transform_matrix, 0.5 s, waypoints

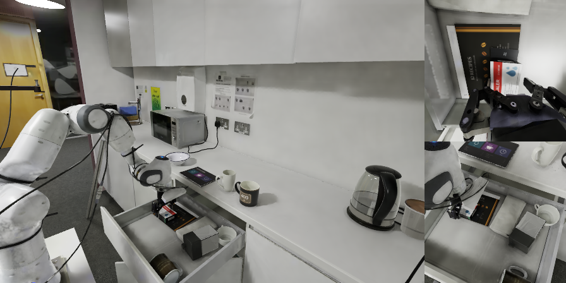R 562 121 -169, -1 0 -100, -99 -10 1, 88. Camera 83 -775 578, 65 70 -30, 74 -67 2
matrix: 0.099 -0.995 -0.010 0.562 -0.995 -0.099 -0.001 0.121 0.000 0.010 -1.000 -0.169; gripper: 0.088

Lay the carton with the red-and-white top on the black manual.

matrix: 0.080 -0.997 0.001 0.571 -0.997 -0.080 -0.002 0.123 0.003 -0.001 -1.000 -0.174; gripper: 0.025
